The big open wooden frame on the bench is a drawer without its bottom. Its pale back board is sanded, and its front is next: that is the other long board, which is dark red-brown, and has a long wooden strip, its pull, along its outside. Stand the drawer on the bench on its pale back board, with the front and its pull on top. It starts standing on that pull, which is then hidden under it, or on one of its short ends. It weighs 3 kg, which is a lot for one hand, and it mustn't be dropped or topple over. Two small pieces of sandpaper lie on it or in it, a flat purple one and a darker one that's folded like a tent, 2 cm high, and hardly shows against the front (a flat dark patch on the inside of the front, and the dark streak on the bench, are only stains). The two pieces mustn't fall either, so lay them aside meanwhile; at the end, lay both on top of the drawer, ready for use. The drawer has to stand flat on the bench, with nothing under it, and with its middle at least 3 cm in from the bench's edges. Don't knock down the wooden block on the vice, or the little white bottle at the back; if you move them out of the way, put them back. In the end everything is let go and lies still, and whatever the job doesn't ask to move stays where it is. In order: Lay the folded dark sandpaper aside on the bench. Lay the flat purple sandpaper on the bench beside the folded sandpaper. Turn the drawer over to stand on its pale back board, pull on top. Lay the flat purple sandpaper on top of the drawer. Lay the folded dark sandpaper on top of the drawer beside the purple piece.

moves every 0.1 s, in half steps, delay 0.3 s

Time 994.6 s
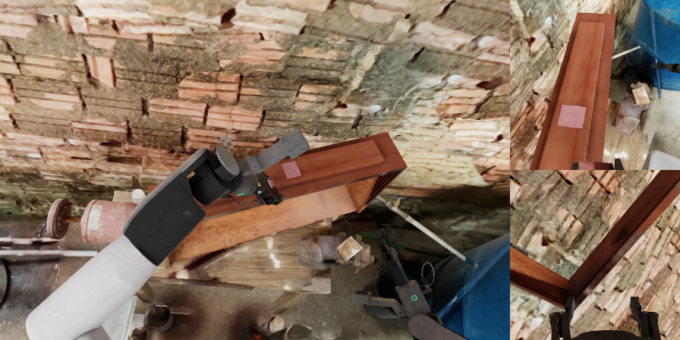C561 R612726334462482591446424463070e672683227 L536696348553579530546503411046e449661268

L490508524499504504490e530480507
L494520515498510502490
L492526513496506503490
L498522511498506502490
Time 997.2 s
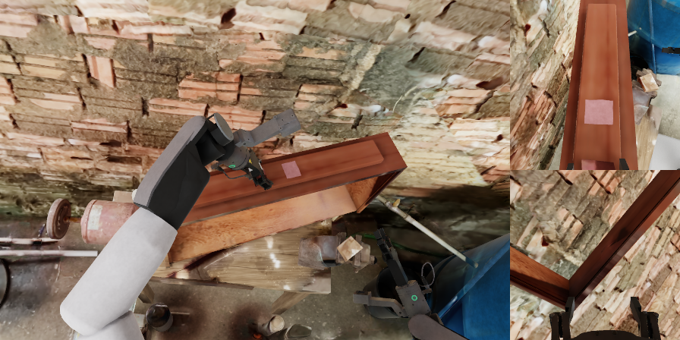C561 R612726334462482591446424463070e672683227 L531702360551584521538500408059e461655273

L511452440
L508470458
L504484471
L504486477
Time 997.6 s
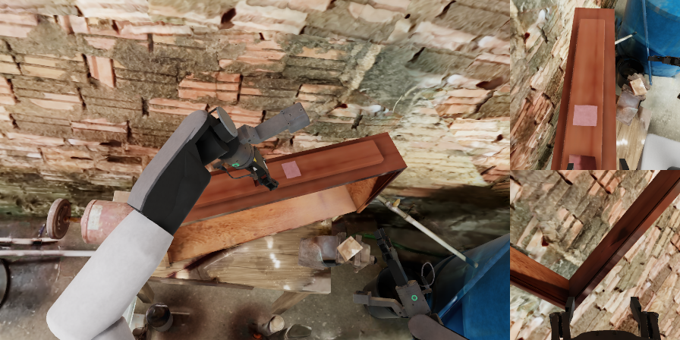C561 R612726334462482591446424463070e672683227 L532689352551584521539500408059e459649269

L503490481
L501492484e498478486
L500492488e500476486
L495494493
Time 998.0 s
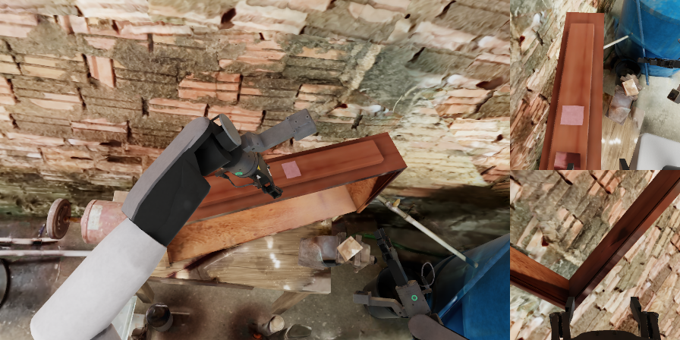C561 R612726334462482591446424463070e672683227 L533685346551584521538500408059e456647266

L499496492
L500498490
L500496490
L501496494e503484491
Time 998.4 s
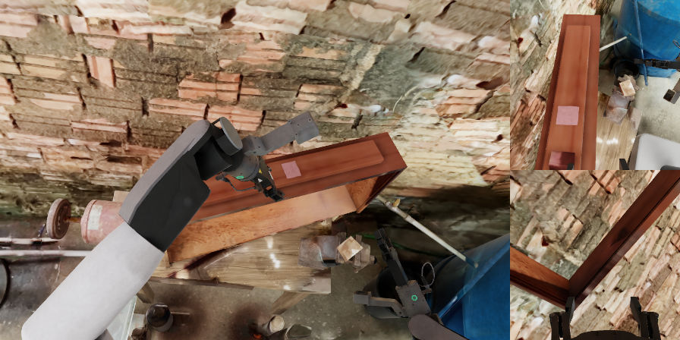C561 R612726334462482591446424463070e672683227 L534684344551583521538501408059e455644264

Le505486493
hold
hold
hold
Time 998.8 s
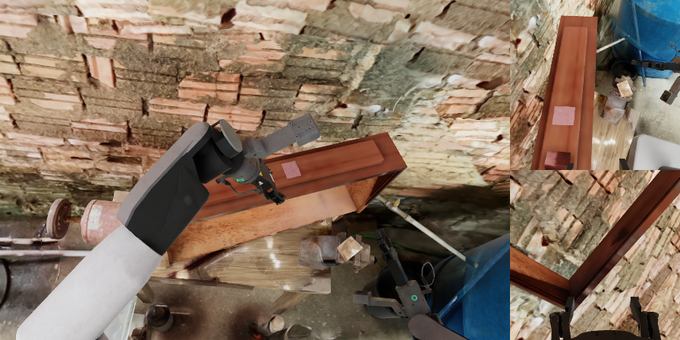C561 R612726334462482591446424463070e672683227 L534683342551583521538500408059e454643263

hold
hold
hold
hold
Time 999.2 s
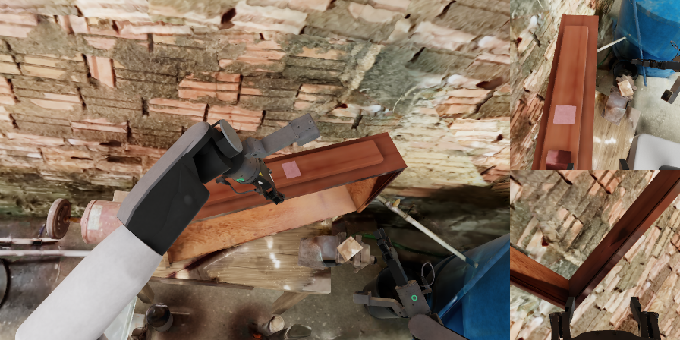C561 R612726334462482591446424463070e672683227 L534683342551583521538500408059e454642263

hold
hold
hold
hold
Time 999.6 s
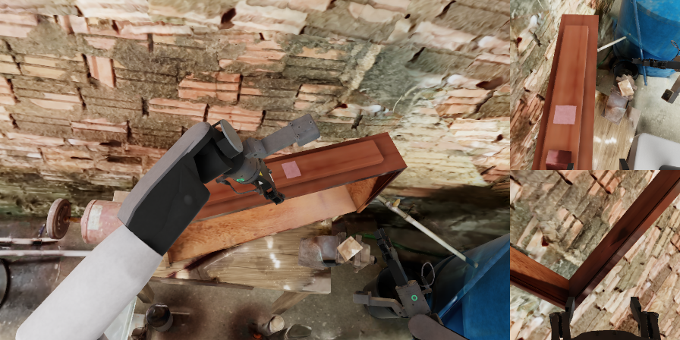C561 R612726334462482591446424463070e672683227 L534683342551584521538500408059e455642263

hold
hold
hold
hold
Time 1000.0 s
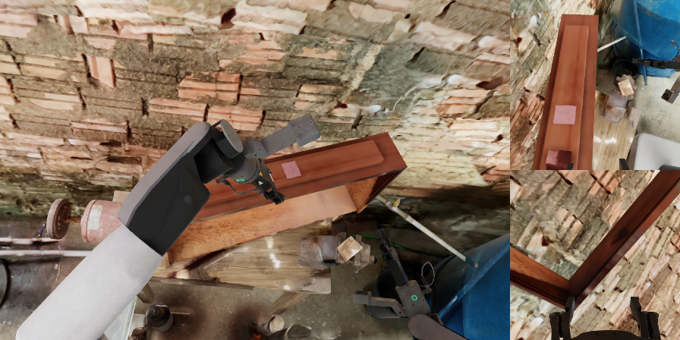C561 R612726334462482591446424463070e672683227 L534683342551584521538501408059e455642263

done
